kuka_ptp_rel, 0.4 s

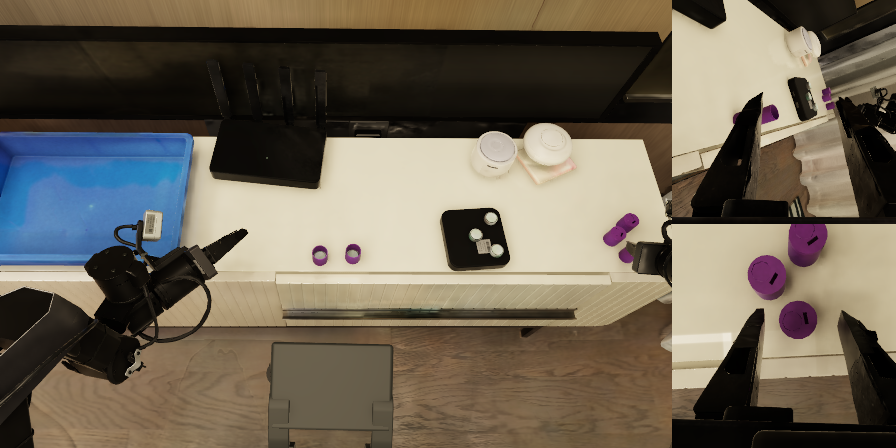R joints -31 115 -90 -2 25 -8, 516 -532 60, 64 -4 -77, -5 -100 1, 42. L joints -18 107 -43 -76 -30 -44, 472 150 145, 71 -69 -13, -26 -43 86, 41. Camera 150 1 854, 44 0 -90, 3 -100 2

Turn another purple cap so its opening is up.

R: PTP_REL {A1 0.05, A2 0.03, A3 0.09, A4 -0.17, A5 -0.06, A6 0.02}
R: GRIP(42.2)
L: GRIP(41.6)
